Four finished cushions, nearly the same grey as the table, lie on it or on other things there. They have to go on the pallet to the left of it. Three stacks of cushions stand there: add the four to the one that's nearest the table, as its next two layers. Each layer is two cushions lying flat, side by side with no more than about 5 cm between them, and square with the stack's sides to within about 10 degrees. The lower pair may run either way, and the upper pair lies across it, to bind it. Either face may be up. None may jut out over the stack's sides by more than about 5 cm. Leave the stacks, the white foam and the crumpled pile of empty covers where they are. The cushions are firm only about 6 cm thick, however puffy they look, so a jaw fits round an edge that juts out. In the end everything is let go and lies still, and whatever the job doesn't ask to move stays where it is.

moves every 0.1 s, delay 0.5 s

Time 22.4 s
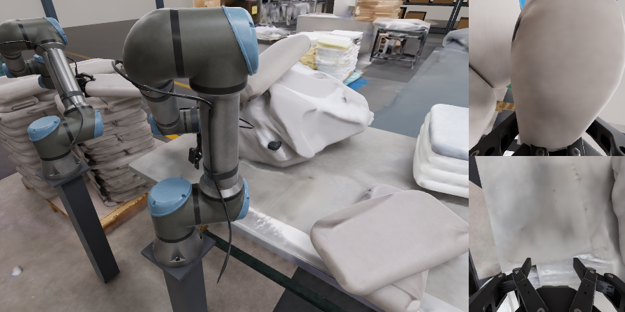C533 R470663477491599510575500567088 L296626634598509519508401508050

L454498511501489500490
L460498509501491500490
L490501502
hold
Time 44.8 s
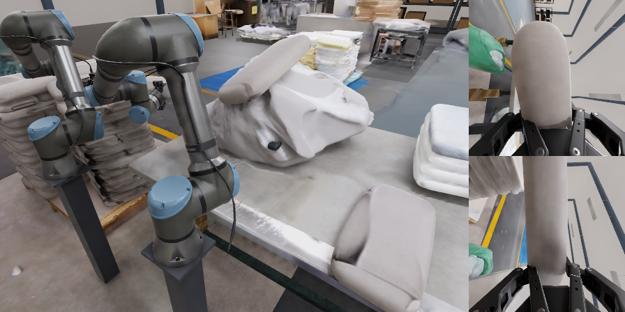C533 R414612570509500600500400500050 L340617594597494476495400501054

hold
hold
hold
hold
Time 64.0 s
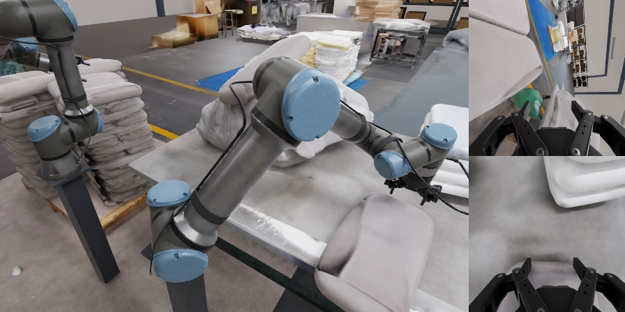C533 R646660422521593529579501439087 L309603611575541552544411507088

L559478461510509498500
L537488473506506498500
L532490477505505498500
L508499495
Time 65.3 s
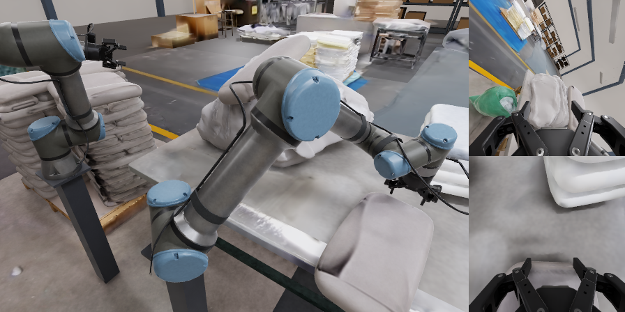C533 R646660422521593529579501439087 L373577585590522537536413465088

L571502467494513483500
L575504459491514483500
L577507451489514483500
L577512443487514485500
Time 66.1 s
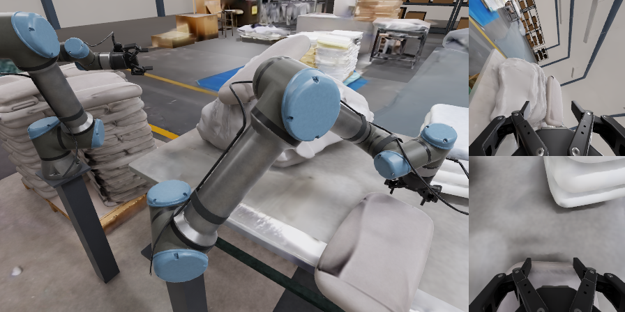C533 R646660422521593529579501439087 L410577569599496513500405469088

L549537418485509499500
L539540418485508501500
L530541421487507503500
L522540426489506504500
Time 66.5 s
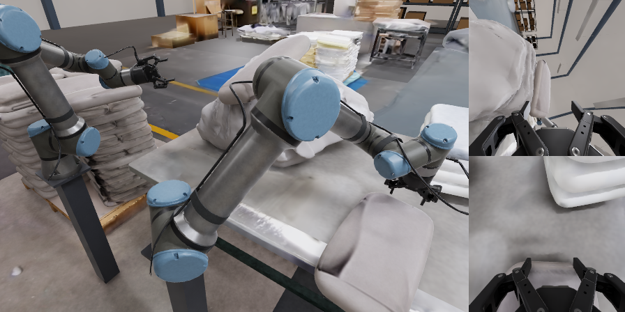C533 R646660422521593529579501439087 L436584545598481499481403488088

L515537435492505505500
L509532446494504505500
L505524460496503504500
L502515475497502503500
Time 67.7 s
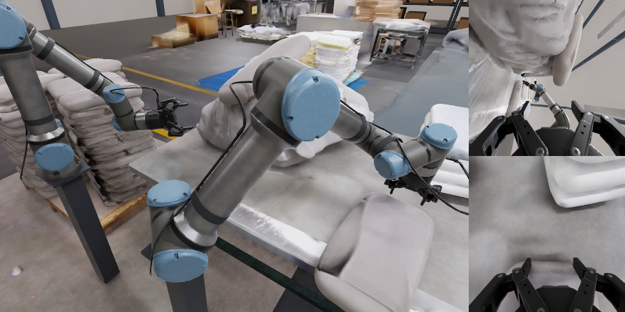C533 R646660422521593529579501439087 L459612489598484487487403522088

L529485509503492495500
L537481510504490494500
L542477509504487494500
L545476506504486493500
L546477501504485493500
L545479497504485493500
L542481492503485495500
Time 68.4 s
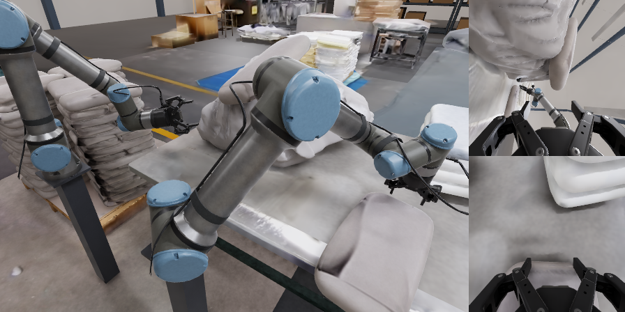C533 R646660422521593529579501439087 L468607492598479496480403517088

L536485488501485495500
L531488484501486496500
L525492483500488497500
L520495483500490498500
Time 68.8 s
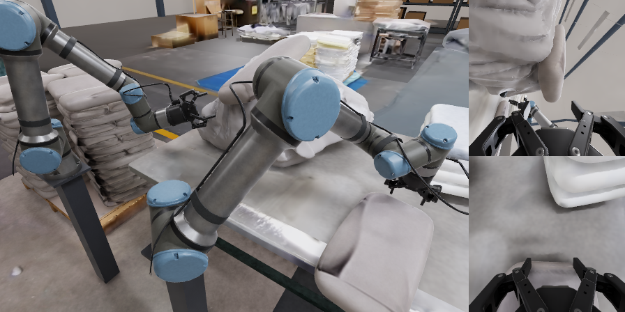C533 R646660422521593529579501439087 L483600494595472510471405509088

L514498486499492499500
L508499490500495499500
L504499496
hold
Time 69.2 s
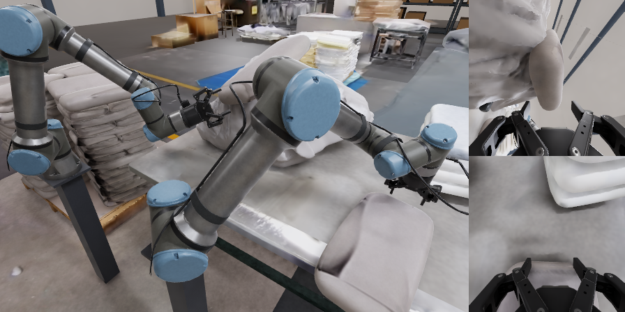C533 R646660422521593529579501439087 L497594489590466528464407500088

hold
hold
hold
L515494505
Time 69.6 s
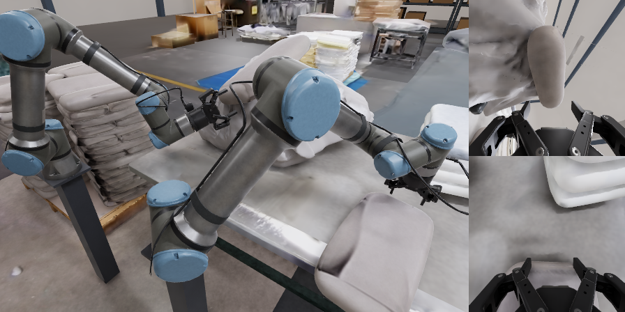C533 R646660422521593529579501439087 L500594485587465535463407498088

L542483516
L552478522
L534486515
L509497505
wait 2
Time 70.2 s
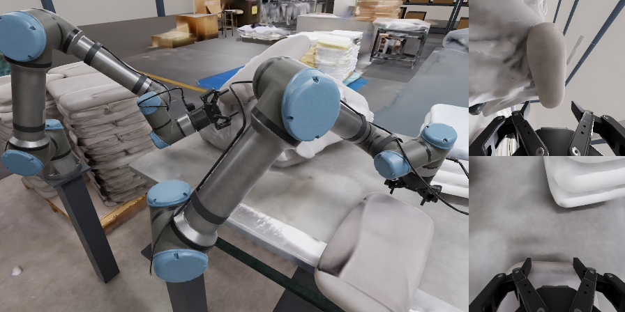C533 R646660422521593529579501439087 L504592486587465535463407498088

hold
hold
hold
hold
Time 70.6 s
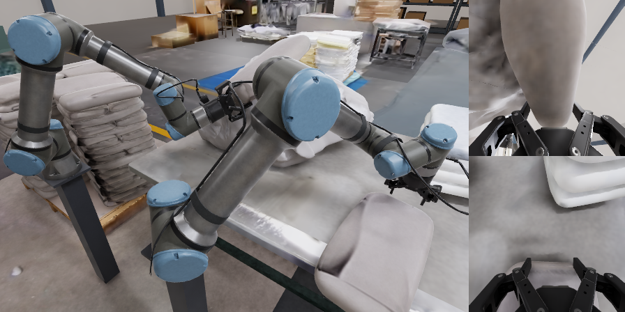C533 R646660422521593529579501439087 L514588490587465535463407498088

hold
L500499500500500501460
L500499500500500501460
L500499500500500501460
L501498500501499500460
L501498500501499500460
L501498500501500500460
L500500499500500501460
L500501499500500501460
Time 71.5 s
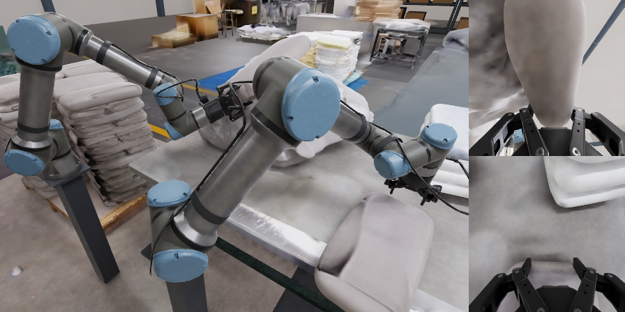C533 R646660422521593529579501439087 L514588490587466535464407498062

L500497500503498504490
L501491497507498507490
L501487496510496511490
L500486495511495512490
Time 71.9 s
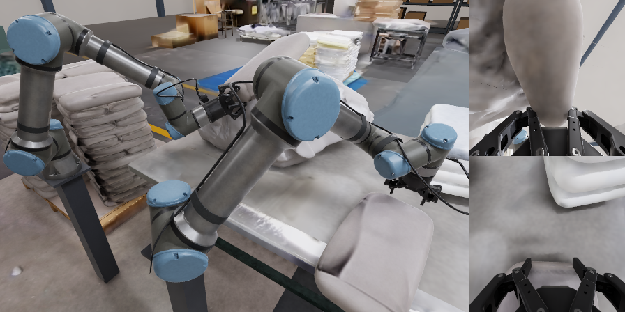C533 R646660422521593529579501439087 L514588490587465534464407497050

L500485496508496511490
L500485497506497509490
L499484498501499505490
L499484498499499503490
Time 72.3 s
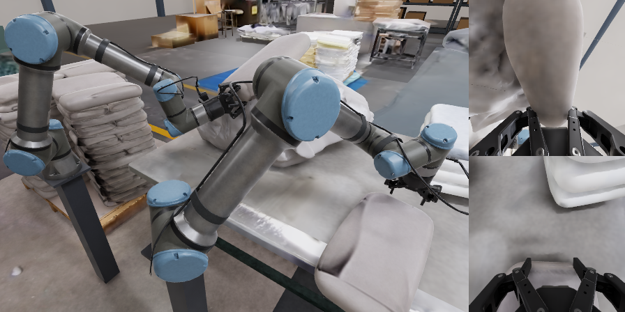C533 R646660422521593529579501439087 L515587490588469535470405492050

L498484498497500502490
L499485498497500503490
L498485499497500503490
L499485499497500503490
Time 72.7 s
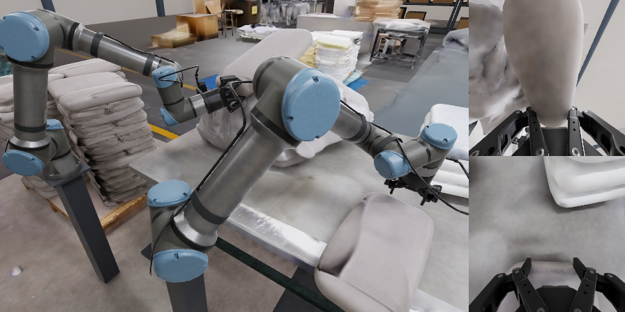C533 R646660422521593529579501439087 L515582489590477537483403482050

L499484499497500503490
L499484498497500503490
L498484498497500502490
L498485498497500502490
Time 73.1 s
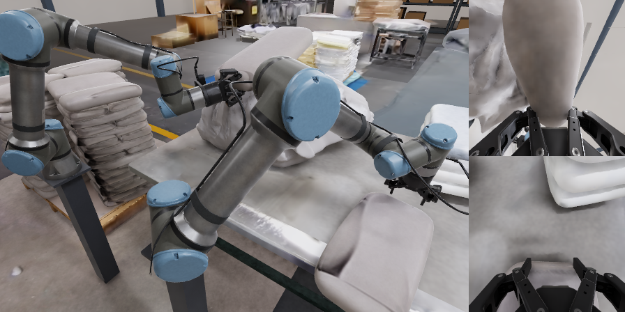C533 R646660422521593529579501439087 L514576488591482538487402485050

L498485498497500502490
L499484498497500503490
L499490499
L499494500
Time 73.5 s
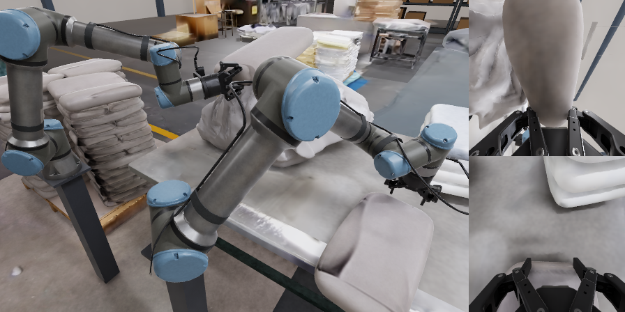C533 R646660422521593529579501439087 L514571488591487538490401488050

L499499500
hold
hold
hold
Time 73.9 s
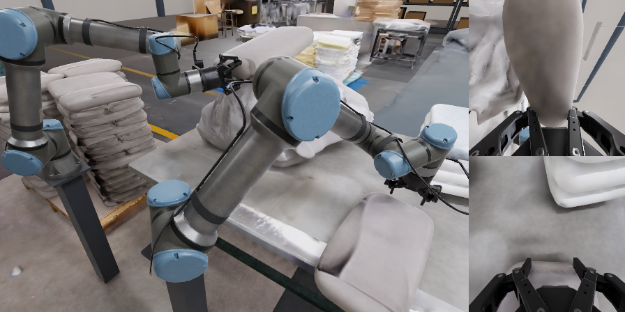C533 R646660422521593529579501439087 L514566487592491539494400492050

L492496510500498500490
L472485538499493500490
L441471573498486499490
L410462599497479499490
L387461604497476499490
L422475567498484499490
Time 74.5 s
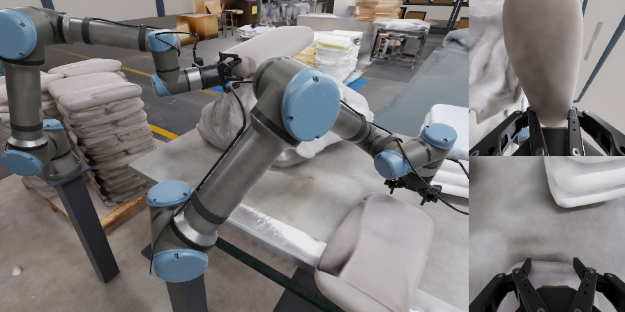C533 R646660422521593529579501439087 L513565488592491539493400492050

L419481557498484499490
L416486551498483499490
L397485558498480499490
L432492534499487499490
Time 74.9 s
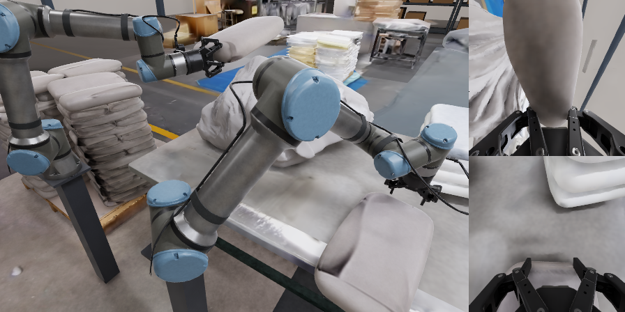C533 R646660422521593529579501439087 L485554518581492558494400494050

L469497514500494499490
L492500503
hold
hold
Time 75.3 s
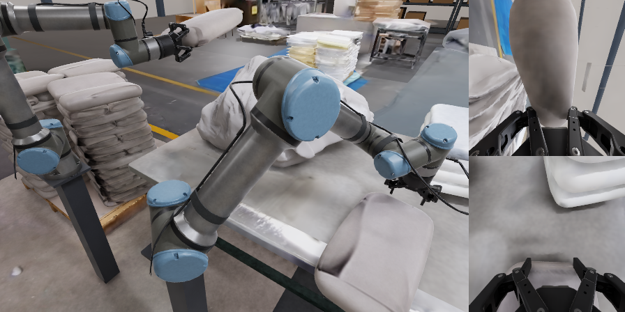C533 R646660422521593529579501439087 L458548536568492573494400495050

hold
L500503508499499500490
L498511529499495501490
L493522562498489501490
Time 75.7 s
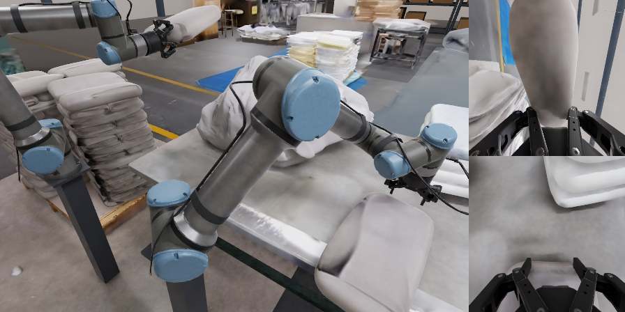C533 R646660422521593529579501439087 L445546542562492578493400495050

L483533594498483502490
L469544621497478501490
L450553638496475501490
L462537593497483501490
L447542596496482501490
L427550607496479501490
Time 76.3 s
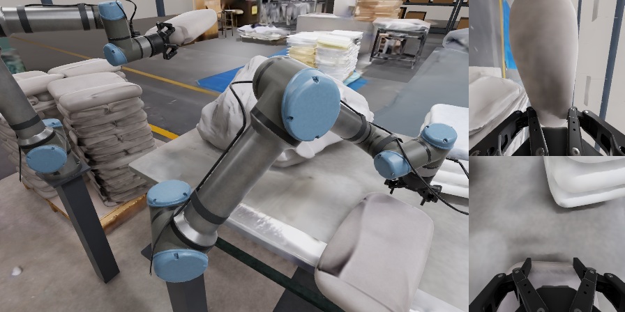C533 R646660422521593529579501439087 L443551555555493583495400496050

L432545597497480500490
L421545587497481500490
L403550587497479499490
L411546577497481500490
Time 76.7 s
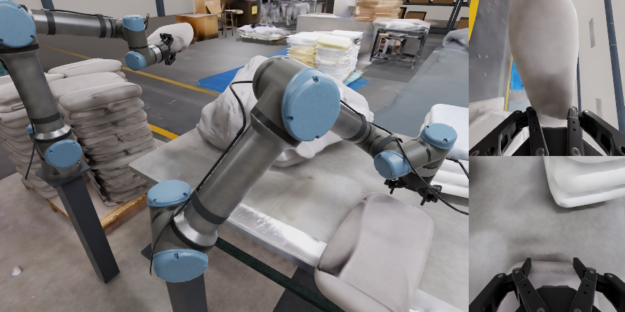C533 R646660422521593529579501439087 L429567596532498595497400499050

L413543562497483500490
L407544554497483500490
L415539548497485499490
L430532533498488499490
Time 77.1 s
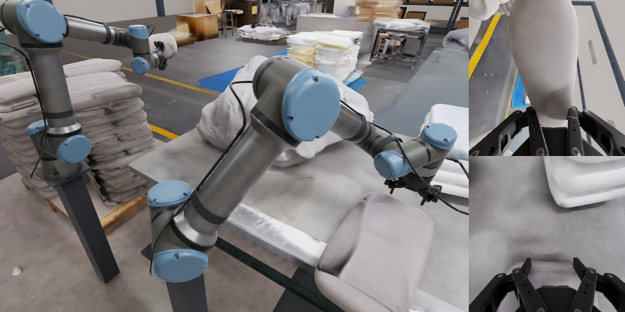C533 R646660422521593529579501439087 L402583630508502600497400502050

L440528524498490499490
L438527524499490499490
L472511510500496500490
L493503503
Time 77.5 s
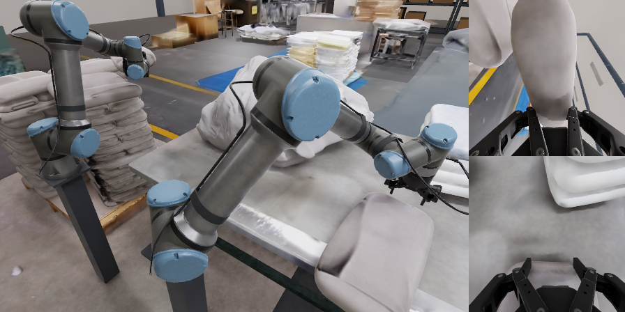C533 R646660422521593529579501439087 L367601654484506599496400505050

hold
hold
hold
R497495495502502501500
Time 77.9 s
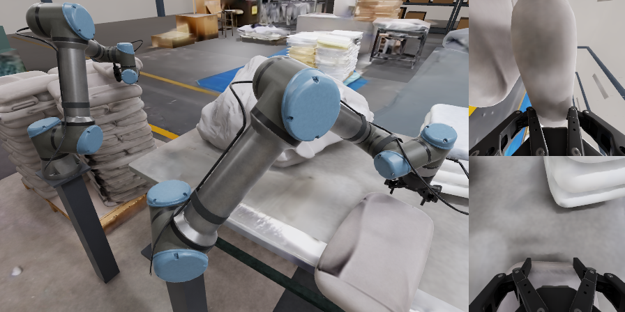C533 R646660422521593529579501439087 L346610663472508596494400506050

R486482481508506504500
R471464462516511507500
R455445447524516510500
R444431441529519512500
R436422441532520512500
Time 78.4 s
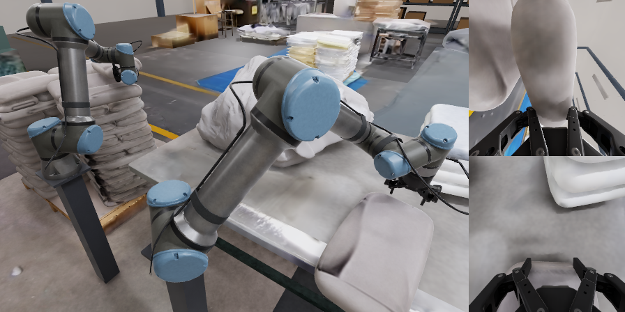C533 R646660422521593529579501439087 L345610663472508596494400506050

R435420445532520511500
R439425453529518509500
R450438464524515507500
R467460478516509504500
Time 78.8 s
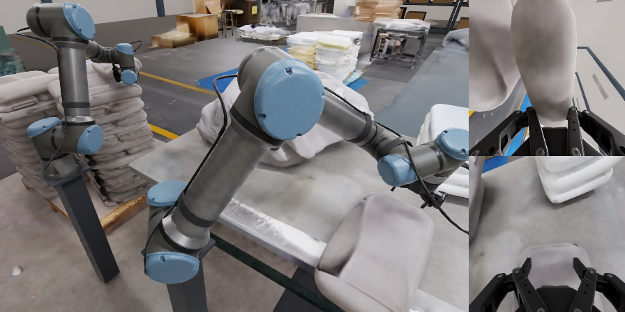C533 R635646409518587546569522431087 L345610663472508596494400506050

R485482490507504501500
R497496498
hold
hold
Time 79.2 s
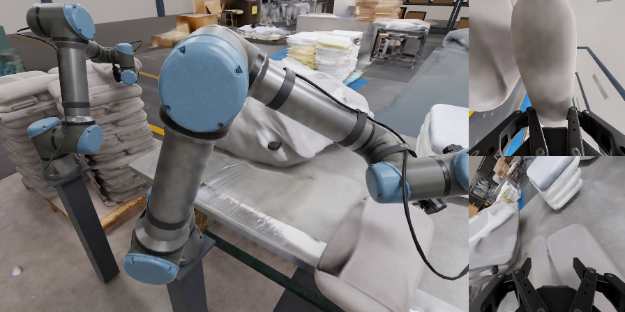C533 R610616388523565573544560433087 L345610663472508596494400506050

hold
R496504497502501502500
R486513488506502505500
R471525475513505510500
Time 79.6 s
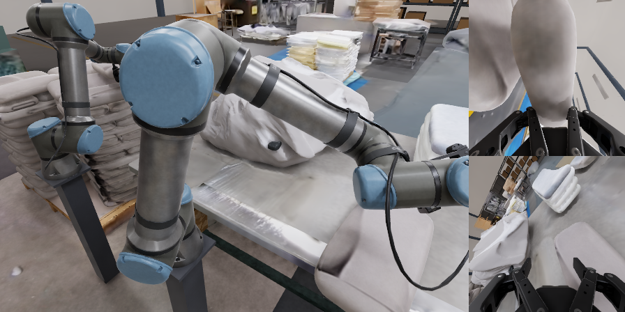C533 R607611386525560576541564435087 L345610663472508596494400506050

R457535464520508514500
R446539456526513516500
R440537450532518517500
R438533445536525516500
R440528441538530514500
R442525438538535511500
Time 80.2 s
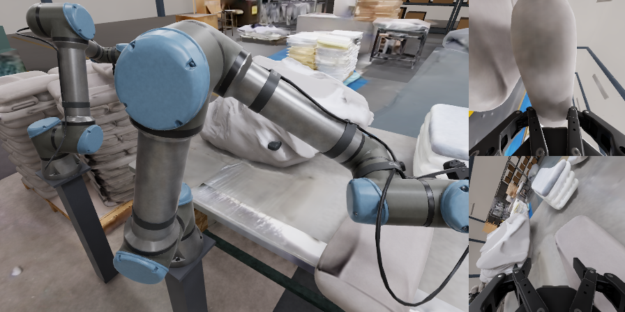C533 R598618379523552582531576443087 L345610663472508596494400506050

R444523436536539509500
R446524437533540508500
R449524442528538508500
R455524451522533507500
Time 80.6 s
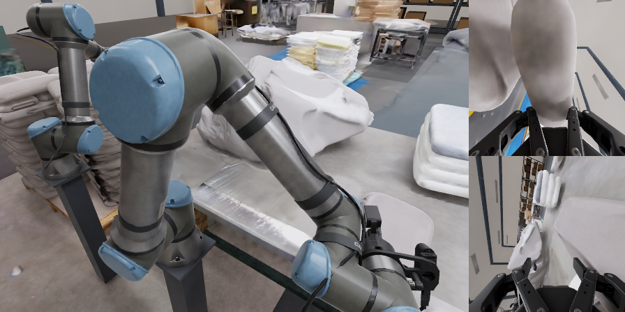C533 R579629362536525590505596471087 L345610663472508596494400506050

R463520462516527506500
R476514476510517503500
R489507489505508501500
R497503498
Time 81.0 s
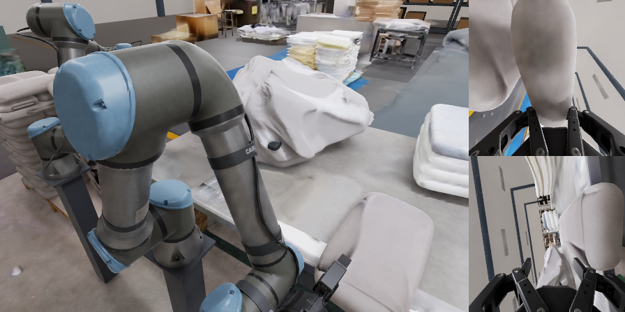C533 R559637340574495567491598517087 L345610663472508596494400506050

hold
hold
hold
R501502501
